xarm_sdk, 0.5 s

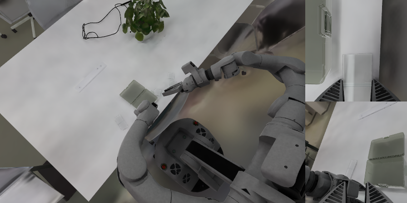R 441 -87 265, 51 60 -61, 17 -77 -62, 30. L 452 80 15, 0 0 -100, -100 -3 0, 46. Camera 308 199 1093, 18 -23 -96, -78 -63 0
right.set_servo_cartesian([440.8, -86.6, 264.7, -134.8, -29.8, -14.3])
right.set_gripper_position(213)
left.set_servo_cartesian([452.5, 79.9, 15.2, 179.9, 0.0, -88.4])
left.set_gripper_position(325)

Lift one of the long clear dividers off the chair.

right.set_servo_cartesian([440.8, -86.4, 264.9, -134.7, -29.9, -14.3])
right.set_gripper_position(209)
left.set_servo_cartesian([451.9, 79.7, 44.5, 179.9, 0.0, -88.5])
left.set_gripper_position(293)
